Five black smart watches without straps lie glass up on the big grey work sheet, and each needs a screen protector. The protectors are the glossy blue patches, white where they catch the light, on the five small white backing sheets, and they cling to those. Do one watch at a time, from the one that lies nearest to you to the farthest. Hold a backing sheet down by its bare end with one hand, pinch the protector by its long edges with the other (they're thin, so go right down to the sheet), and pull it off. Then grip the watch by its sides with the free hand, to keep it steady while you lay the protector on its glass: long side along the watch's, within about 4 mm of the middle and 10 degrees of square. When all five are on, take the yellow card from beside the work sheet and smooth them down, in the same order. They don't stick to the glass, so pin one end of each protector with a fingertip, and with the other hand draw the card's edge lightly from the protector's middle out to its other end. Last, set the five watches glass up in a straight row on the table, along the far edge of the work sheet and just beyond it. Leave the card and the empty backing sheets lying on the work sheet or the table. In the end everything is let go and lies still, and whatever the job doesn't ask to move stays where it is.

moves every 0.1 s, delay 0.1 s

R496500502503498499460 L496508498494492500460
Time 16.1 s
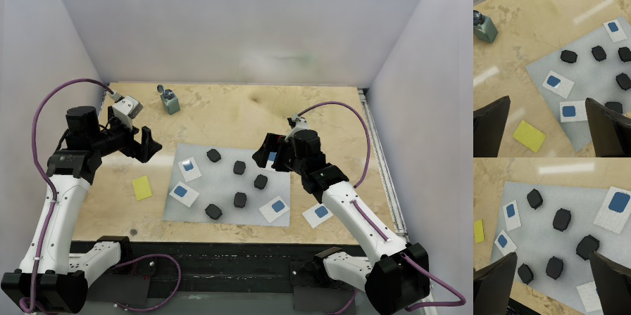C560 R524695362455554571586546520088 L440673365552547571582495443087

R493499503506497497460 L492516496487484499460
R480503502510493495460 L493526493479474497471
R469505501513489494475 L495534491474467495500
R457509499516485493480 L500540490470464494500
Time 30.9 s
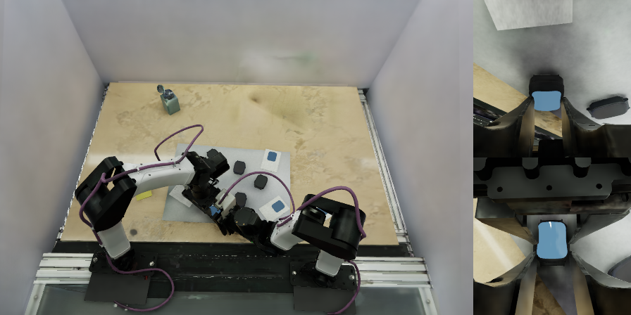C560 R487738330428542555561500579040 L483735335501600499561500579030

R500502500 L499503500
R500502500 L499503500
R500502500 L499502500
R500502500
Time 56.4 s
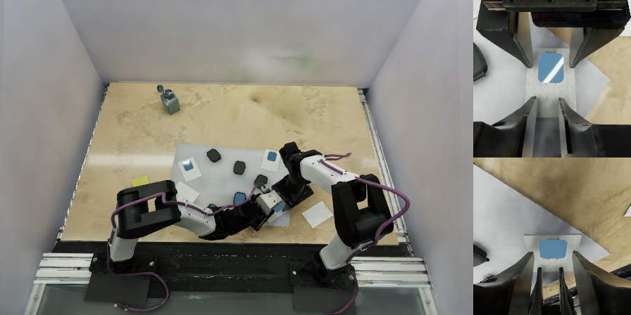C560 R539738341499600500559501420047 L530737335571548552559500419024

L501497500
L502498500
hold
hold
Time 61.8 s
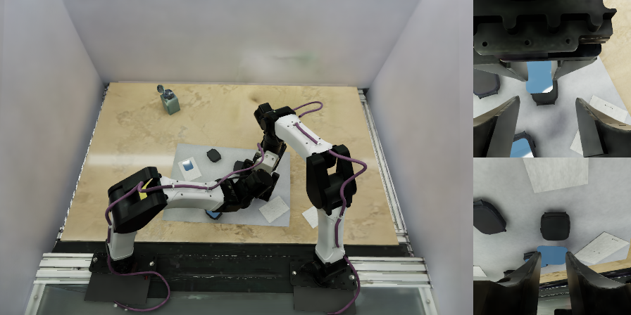C560 R524727365497600500591503458031 L524726358539556573588500453064

R500517495 L500518507504494498500
R501512496500499499500 L500515506504495498500
R500506499 L501510505504496498500
R500503500 L501506505503496498500
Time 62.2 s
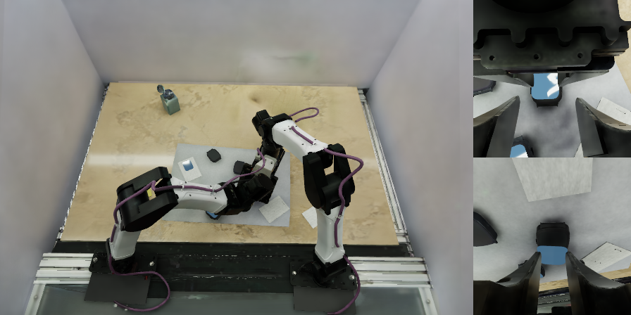C560 R524733364499600500591501459031 L523732359536556574590501456064

R500502498 L500504505503496498500
R501501496 L500504505503496499500
R501500496 L500503505503497499500
R501499497 L500503505503497499500
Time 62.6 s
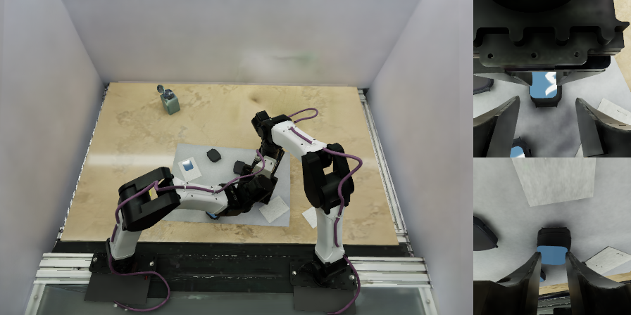C560 R524734364499600500591501459031 L523733359536556575590500457064

R500498497 L500502505503497499500
R500498497 L500502505503497499500
R501498497 L499502504503497499500
R501497497 L499502503502498499500
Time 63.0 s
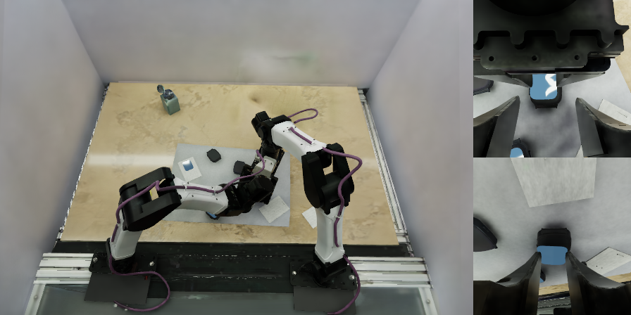C560 R524734364499600500591501459031 L524733359536555576590500457064

R501497498 L499501502
R500496499
R500497499
R500496499
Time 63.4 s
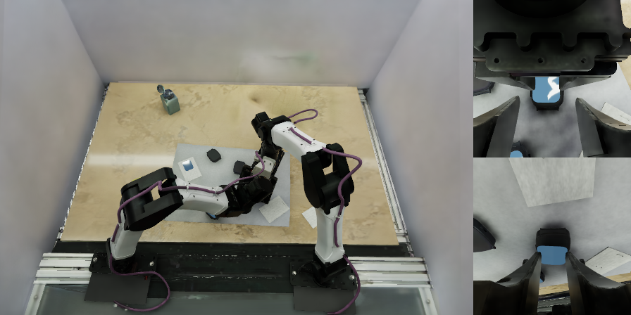C560 R524735363499600500591501459031 L523733360535553577591500459064

R500497500
R500497500
R499497501
R499497501
R499497501
R499497501
R499497501
R499497501
R499497501
R499497501
R500498500
hold
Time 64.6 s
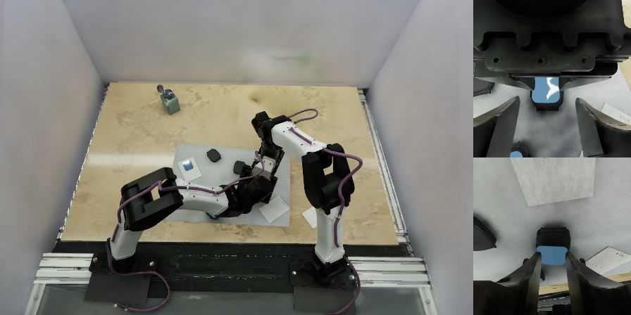C560 R524734364499600500591501459031 L524733360535553577591500459064

hold
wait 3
L501503500500500500500
L502505501501500499500
L502509502
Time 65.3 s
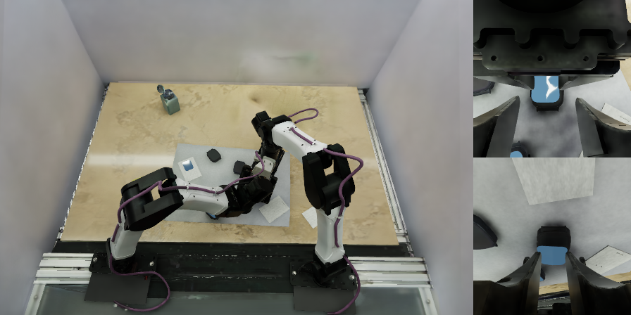C560 R524734364499600501591501459031 L523734360535553577591500459064

L502510502501500499500
L503506502
L504501503
L504499503
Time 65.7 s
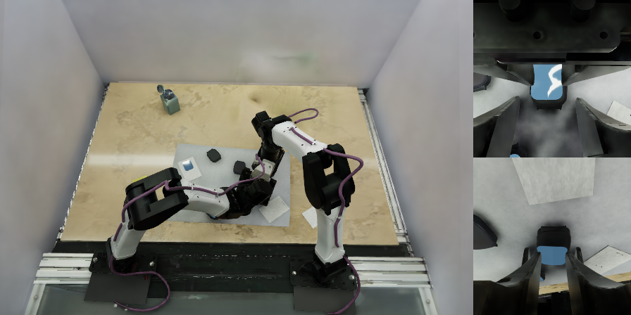C560 R524734364499600501591501459031 L523738360534554577591501459064

L503499502501500499500
L503499501
L503499501
R500501501 L503499502
R499502501 L503499502
R500504500 L503499502501500499471
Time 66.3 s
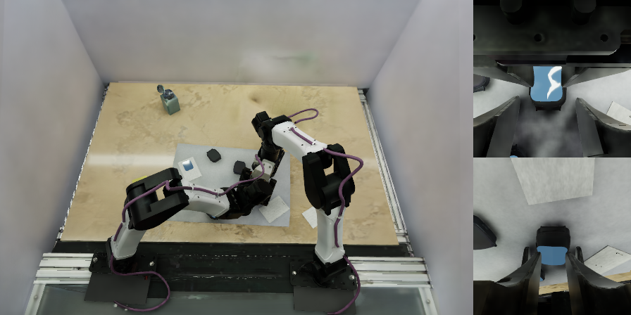C560 R524734364499600501591501459031 L523738360534554577591501459064

R500506499 L503499502501500499471
R501507498499500499500 L502499502501500500478
R500507499 L500499501500500500495
R500505501 L501499501500500500495
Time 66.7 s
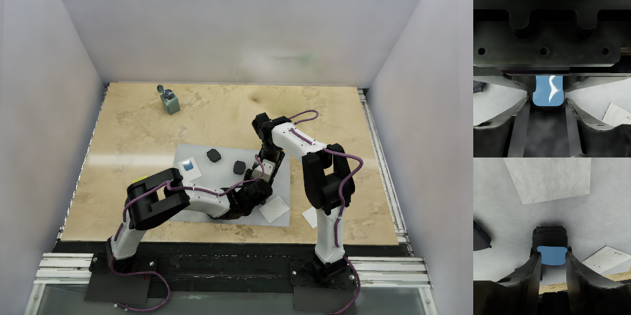C560 R525735362500600499591500459031 L524738360535553577591500459040

R499505501
R499505501 L501499501500500500505
R499504502
R499504502
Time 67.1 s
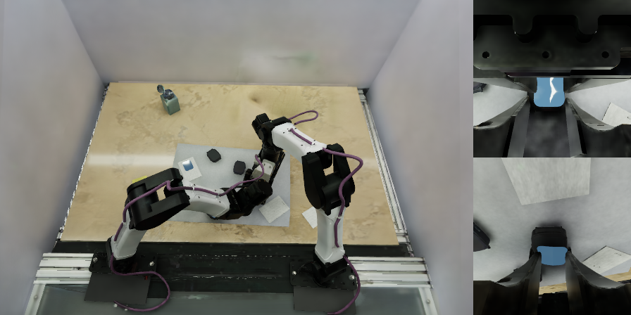C560 R525735362500600499591500459031 L524738360535553577591500459040

R499504502
R499504501
R500504500
R500503500
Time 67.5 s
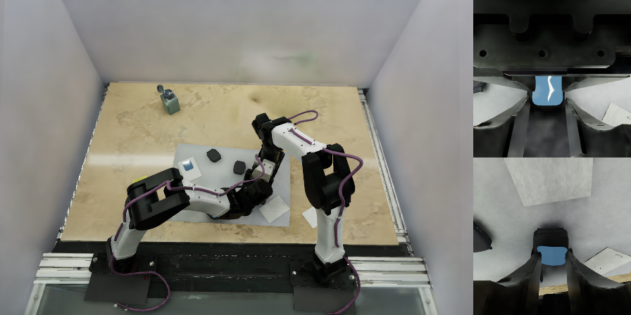C560 R525735363499600500591501459031 L524738360535553577591500459040

R500503499
R500502500
R500502500
R500502500
R500502499
R500502500
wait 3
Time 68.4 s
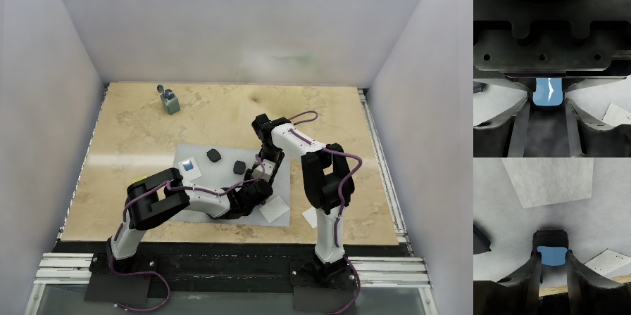C560 R525736362500600499591500459030 L524738360535554577591500459040

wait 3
R499499501500505500500
R499500501500510501500
R499500502500510501500
R499500501500508501500
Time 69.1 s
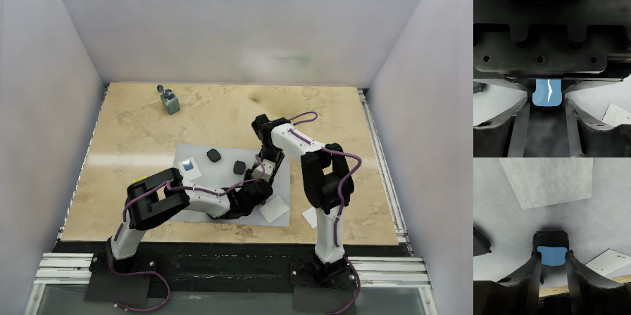C560 R524736362500600499590500457030 L524738360535554577591500459040

R500500501500505501500
R500500500500504501500
R500500500500503501500
R500500500500503501500
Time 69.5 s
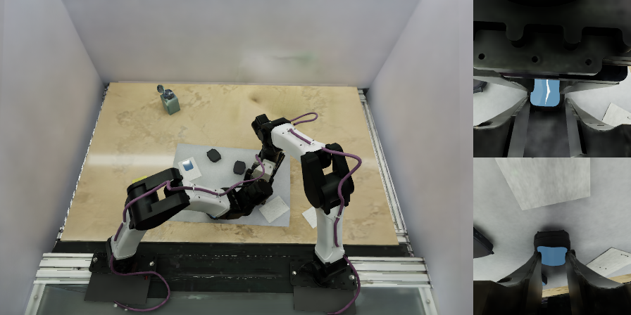C560 R524736363500600499589500454030 L524738360535554577591500459040

hold
hold
hold
hold
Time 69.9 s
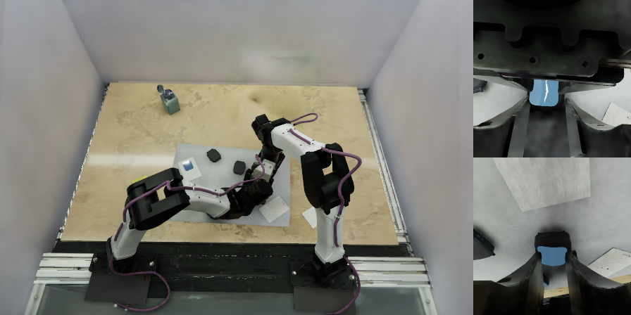C560 R524737363500600499588500452030 L524738360535554577591500459040

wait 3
R501497501501495500500
R502497501501491500500
R502497501501491500500
R502497501501493500500
